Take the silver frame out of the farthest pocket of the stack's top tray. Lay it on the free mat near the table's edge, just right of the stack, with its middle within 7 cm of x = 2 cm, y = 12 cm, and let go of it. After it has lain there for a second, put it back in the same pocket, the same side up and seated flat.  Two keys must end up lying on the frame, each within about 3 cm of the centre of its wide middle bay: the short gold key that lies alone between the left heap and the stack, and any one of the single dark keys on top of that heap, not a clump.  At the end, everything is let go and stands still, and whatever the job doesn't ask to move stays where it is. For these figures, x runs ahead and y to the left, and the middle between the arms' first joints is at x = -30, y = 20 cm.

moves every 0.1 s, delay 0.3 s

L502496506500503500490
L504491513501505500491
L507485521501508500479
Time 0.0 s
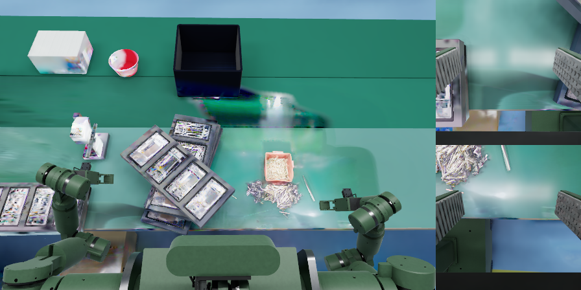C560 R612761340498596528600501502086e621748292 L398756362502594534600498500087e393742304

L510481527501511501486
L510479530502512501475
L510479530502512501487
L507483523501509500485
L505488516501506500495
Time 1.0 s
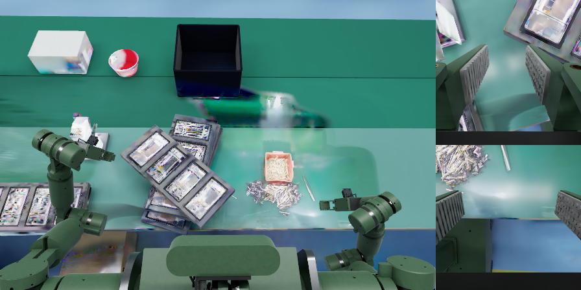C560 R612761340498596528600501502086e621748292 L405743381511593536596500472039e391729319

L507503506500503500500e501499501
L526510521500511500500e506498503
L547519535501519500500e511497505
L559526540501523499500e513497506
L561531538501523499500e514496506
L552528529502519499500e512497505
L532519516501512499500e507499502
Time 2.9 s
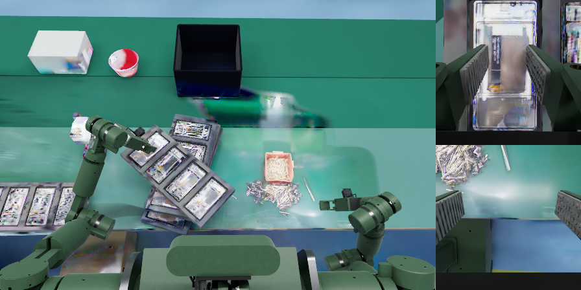C560 R612761340498596528600501502086e621748292 L439765403527591530575500433039e398730319

hold
L499501500
L500502500
L500503500
L500503500
L500502500
L500502500
L500502500
L499502499
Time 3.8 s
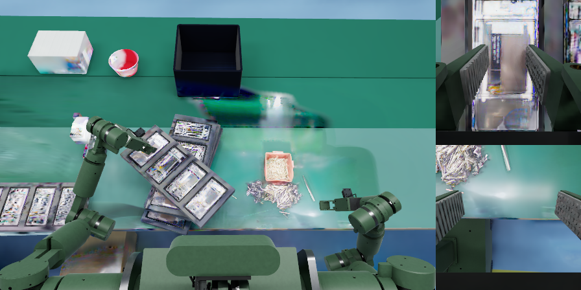C560 R612761340498596528600501502086e621748292 L438766403527591530575500433039e398730319

L499502500
L500502500
L500500500
hold
hold
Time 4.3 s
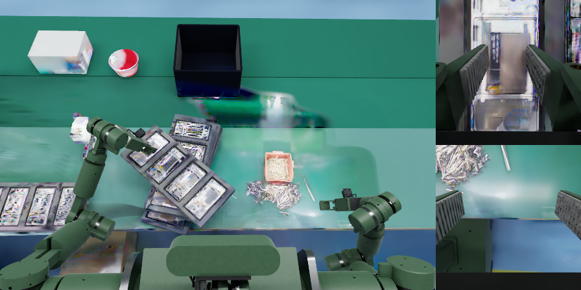C560 R612761340498596528600501502086e621748292 L438767403527591530574500433039e398731319

hold
L500501500500500500509
L500502500500500500509
L500502500500500500516
L500501499500500500511
L500500499500500500510
L500500500500500500510
L500501500500500500510
L500501499500500500510
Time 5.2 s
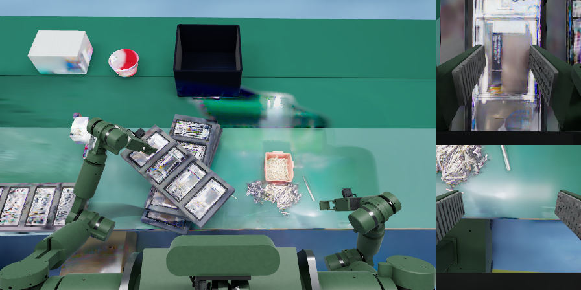C560 R612761340498596528600501502086e621748292 L438767404527591531575500433046e398731318

L500500499500500500510
L501500500499500500510
L500501500499500500510
L500500500500500500510
L500500499500500500510
L500501499500500500510
L500501500500500500510
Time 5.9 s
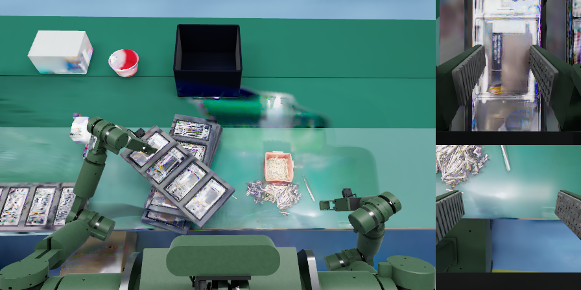C560 R612761340498596528600501502086e621748292 L438767404527591530575500433046e398731319

L500500500500500500510
L500500500500500500510
L500495500500500500510
L500490499500500500510
L505483498500500500510
L509477496500500500510
L509483496500500500510
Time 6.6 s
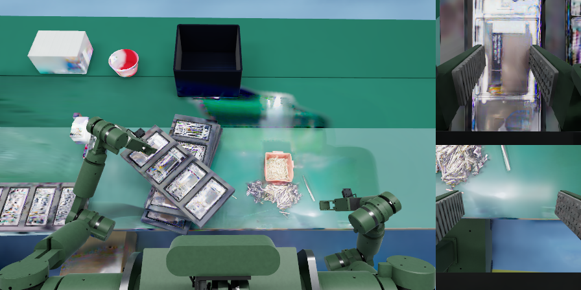C560 R612761340498596528600501502086e621748292 L438766403527591530574500433046e398730319

L509490496500500499510
L505496497500500499510
L502499499501500500510
L501500500500500500510
L500500500500500500510
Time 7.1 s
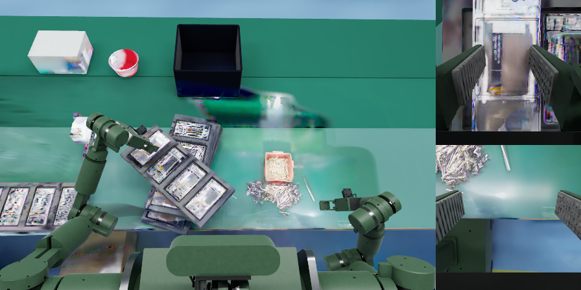C560 R612761340498596528600501502086e621748292 L442759401527591530574500433046e401728322

L500499500500500500510
L513501494499503500510e506500500
L548504477498512500510e519502500
L588505453496522499510e536502498
L612501430496530499510e550501496
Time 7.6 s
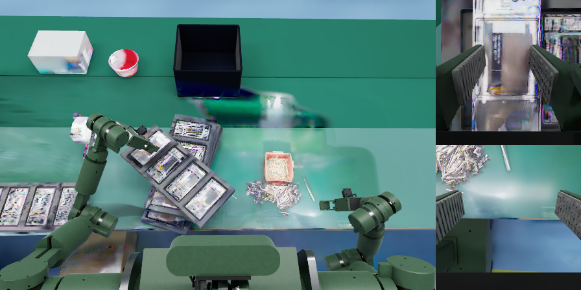C560 R612761340498596528600501502086e621748292 L443759400528591530574500432046e403728321

L620492412498536499510e559498492
L614482400500537499510e562493489
L600474398502536498510e560488487
L577471408503532498510e552486486
L553474427504524499510e540486488
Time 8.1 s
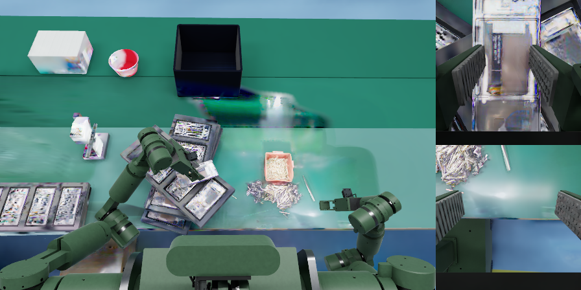C560 R612761340498596528600501502086e621748292 L496758365538592508531495405046e424727319

L528483458503514499510e522491493
L510493484501505499510e509497497
L502499497500501500510
L500500499500500500510
L500500500500500500510
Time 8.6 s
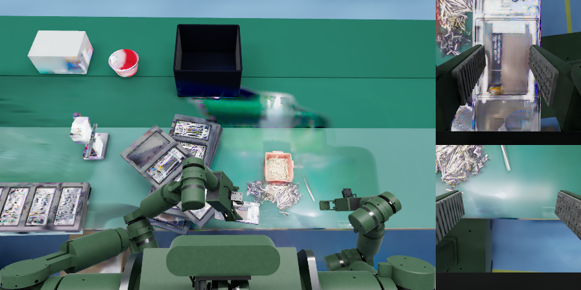C560 R612761340498596528600501502086e621748292 L526746329541591495487500401046e446722314

L500500500500500500510
L500500500500500500510
L500500500500500500510
L503505501500499500510e499501500
L513518504499498500510e498504498
L522535508498496500510e497508495
L527552511497495500510e495512493
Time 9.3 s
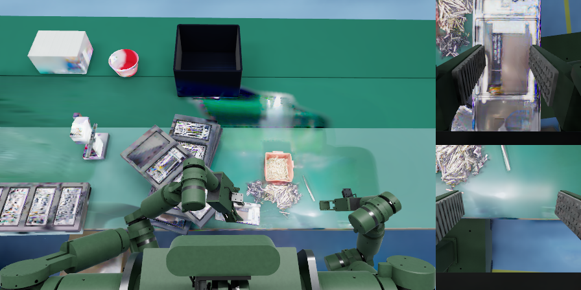C560 R612761340498596528600501502086e621748292 L527746329541591495487500401046e446722313

L527564513498495500510e493513492
L522573514500494501510e492514491
L514574512501495501510e492514491
L507568509501497501510e493512492
L503554507502498501510e496509493
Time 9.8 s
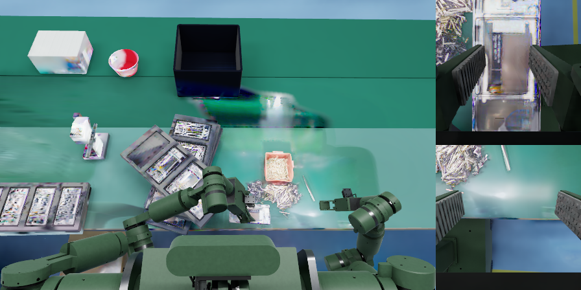C560 R612761340498596528600501502086e621748292 L540771335542591496496497400046e444727311

L500533504502499501510e498505496
L499513500500500501510e499501499
L500502500500500500510
L500499500500500500510
L500500500500500500510
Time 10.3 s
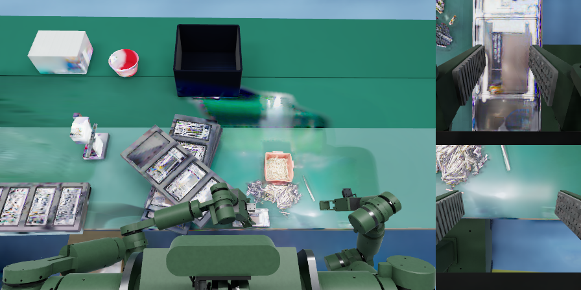C560 R612761340498596528600501502086e621748292 L544799339541591500501500400046e441732307

L500500500500500500510
L500500500500500500510
R500500500500500500460 L500501500500500500510
R500500500500500500460 L500502500500500500510
R500500500500500500460e514498498 L500502500500500500510e507506487
R500500500500500500479e518497498 L500502500500500500510e510507483
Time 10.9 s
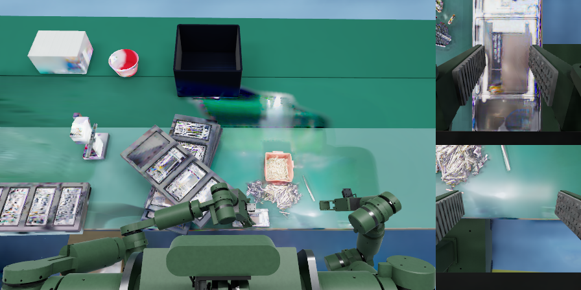C560 R612761340498596528600501502081e621748292 L544799339541591500500500400046e441732307

L502502498499500500510
R500500500500500500505 L501502499500500500510
L500501500500500500510
Re517496498 L500501500500500500510e506504489
Re518496498 L500501500500500500510e507504488
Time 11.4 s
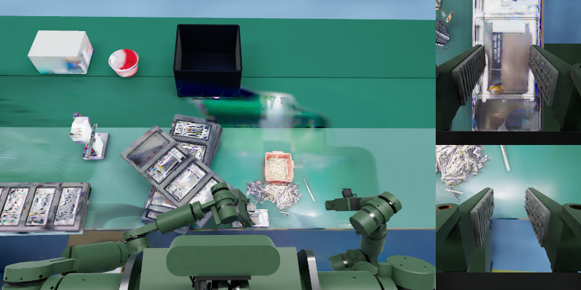C560 R612761340498596529600501502033e625747291 L544800339541591500500500400046e444733303

L501502497499500500510
L500502500500500500510
L499502501500500500510
L500500500500500500510
L500500500500500500510
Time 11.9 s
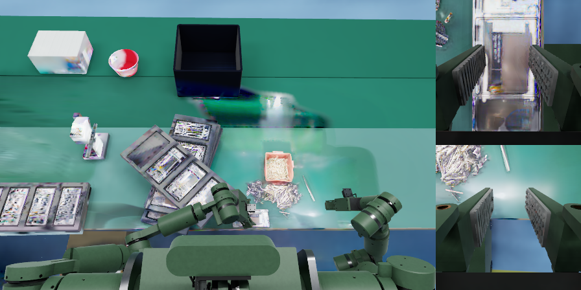C560 R612761340498596529600501502033e628747291 L544800339541591500500500400046e445734300

L500501500500500500510
L500501500500500500510
L499500500500500500493
L499500500500500500493
L500501500500500500494
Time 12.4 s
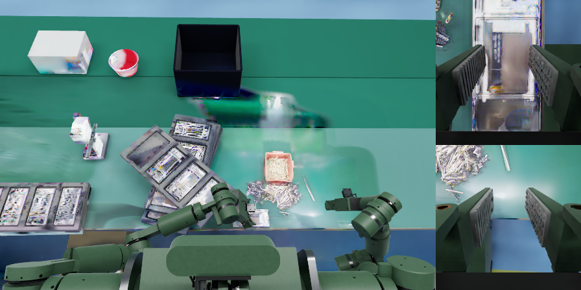C560 R612761340498596529600501503033e629746291 L544800339541591500501500400046e445734300

hold
hold
hold
hold
L499499500
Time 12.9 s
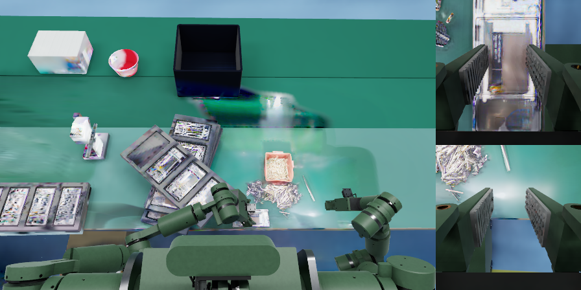C560 R612761340498596528600501502033e629746291 L544800339541591500501500400040e445734300

L499498500
L500498500
L500497500
L500497500
Re511497499 L500497500
Re513496499 L500497500e505500495
Le505500494
hold
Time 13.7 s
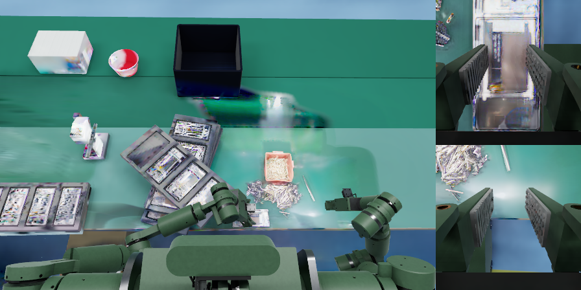C560 R612761340498596529600501502033e629746291 L544800339541591500500500400040e446734300

hold
hold
hold
hold
hold
